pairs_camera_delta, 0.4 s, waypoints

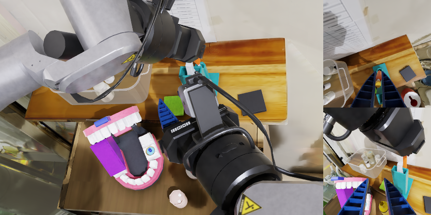R 19 -8 644, -40 -52 76, 89 -40 20, 31. L 52 -119 705, 46 -7 88, 86 29 -43, 11. Camera 717, -28 -44 -85

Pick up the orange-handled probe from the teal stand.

R: position x=-1 y=-1 z=+0 rotation rx=-0.1 ry=+0.0 rz=+0.0 grip=-1 | L: position x=-24 y=-21 z=-40 rotation rx=+0.7 ry=+0.6 rz=-0.5 grip=-11
